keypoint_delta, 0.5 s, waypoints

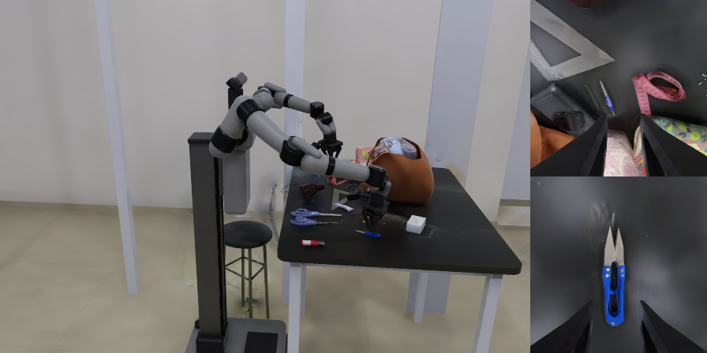R 390 756 1552, -10 99 8, 56 -1 83, 36. L 303 657 2018, 15 99 8, -50 0 87, 26. Base. Camera 796, 0 34 94, 100 0 0

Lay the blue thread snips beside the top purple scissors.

R498525499496498493501500501 L500500500502500496498500504 B500500500
